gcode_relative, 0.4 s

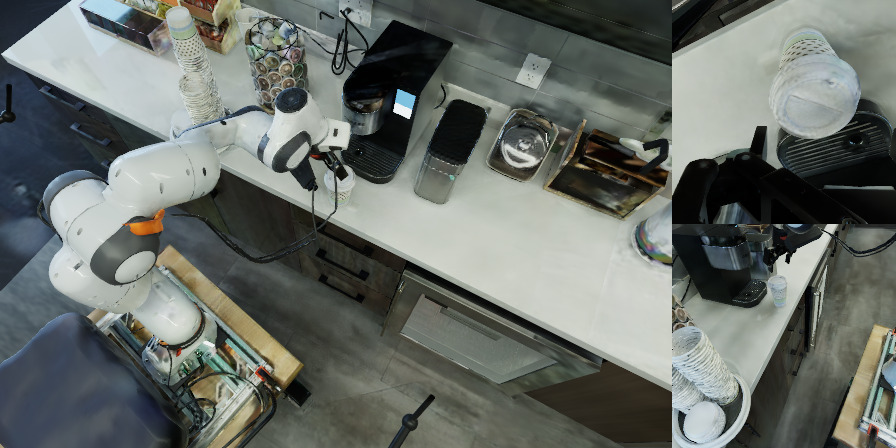R 570 -56 200, 30 -9 -95, 26 97 -1, 87. Camera 36 -515 1198, 36 30 -89, 65 -76 1

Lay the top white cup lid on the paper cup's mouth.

M2
